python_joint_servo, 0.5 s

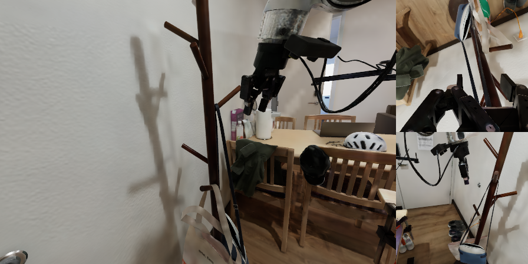R joints -4 -25 12 -139 -6 133 34, 492 44 424, 31 -14 -94, 37 93 -1, 58. Camera 358 470 477, 63 -74 -24, -78 -62 -9
arm.servo_j([-0.077, -0.432, 0.213, -2.429, -0.104, 2.314, 0.599])
arm.gripper.move(0.058)

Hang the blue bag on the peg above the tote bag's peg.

arm.servo_j([-0.179, -0.312, 0.397, -2.370, -0.325, 2.390, 0.946])
arm.gripper.move(0.053)
